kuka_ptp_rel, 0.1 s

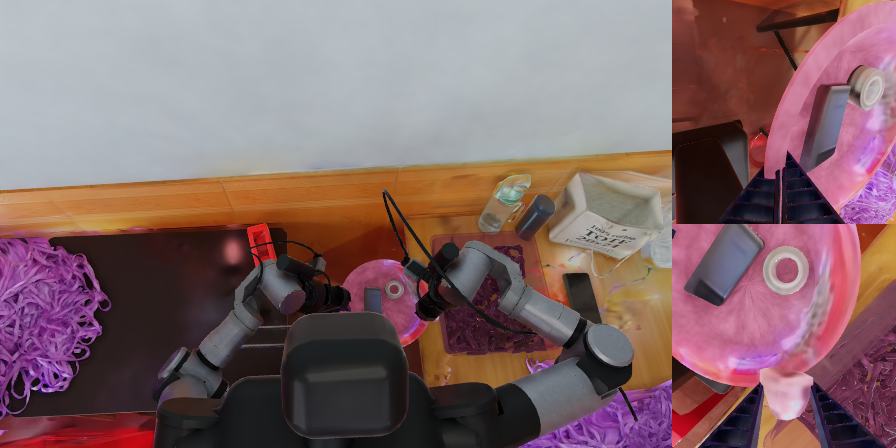R joints -36 -75 35 -125 -76 82 -78, 287 -251 146, 5 16 -99, 66 -74 -8, 41. L joints -32 20 -33 -101 51 80 37, 313 -56 81, 5 -56 -83, 7 -82 56, 4. Camera -15 -10 1331, 42 -2 -91, -5 -100 0

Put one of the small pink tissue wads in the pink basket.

R: PTP_REL {A1 -0.30, A2 0.80, A3 0.32, A4 0.13, A5 0.16, A6 0.03, A7 0.58}
R: GRIP(0.0)
L: GRIP(0.0)
